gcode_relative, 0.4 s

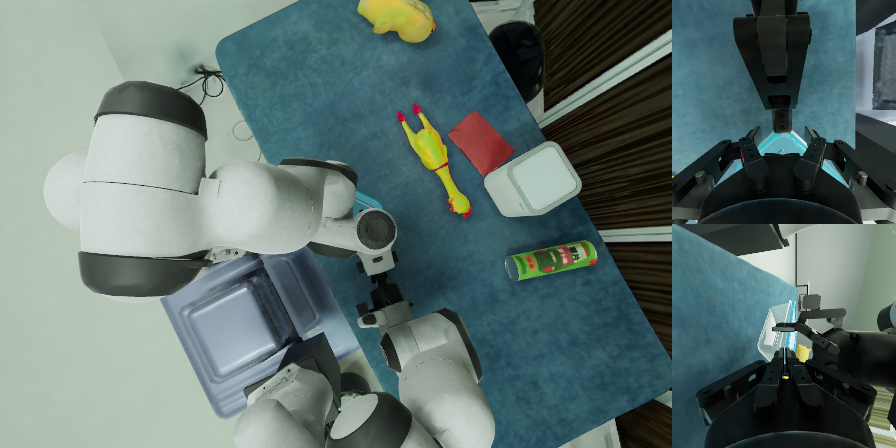R 310 35 67, 9 96 -26, 3 26 96, 3. L 313 68 51, 0 0 -100, -99 13 0, 65. Camera 240 68 1044, 2 6 -100, 91 -42 0

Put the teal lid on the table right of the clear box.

T1 G91 G1 X0.2 Y0.7 Z14.1 A-3.9 B0.7 C-0.1 S0.0
T2 G91 G1 X0.0 Y-1.0 Z0.1 A0.0 B0.0 C0.0 S65.0
